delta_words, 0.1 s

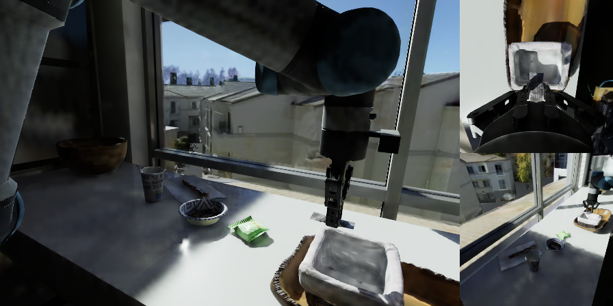R 198 206 427, 0 100 0, -51 0 -86, 27. Camera 380, 0 22 98, 100 -2 0

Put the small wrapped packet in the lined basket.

R right 26 up 1 near 19 cw 1 close 27
